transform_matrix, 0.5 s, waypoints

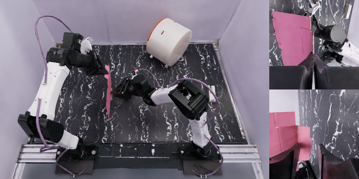R 308 129 86, 39 84 -37, 4 -41 -91, 34. L 301 153 298, 42 -57 -70, 2 -77 64, 1. Camera -194 11 966, 51 1 -86, 0 -100 -1
right matrix: 0.920 0.038 0.391 0.308 -0.342 -0.413 0.844 0.129 0.193 -0.910 -0.367 0.086; gripper: 0.034
left matrix: 0.906 0.019 0.423 0.301 0.284 -0.768 -0.574 0.153 0.314 0.640 -0.702 0.298; gripper: 0.001

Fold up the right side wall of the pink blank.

right matrix: 0.916 -0.007 0.401 0.311 -0.364 -0.436 0.823 0.158 0.169 -0.900 -0.402 0.075; gripper: 0.035
left matrix: 0.906 0.019 0.423 0.301 0.284 -0.769 -0.574 0.153 0.314 0.640 -0.702 0.298; gripper: 0.000
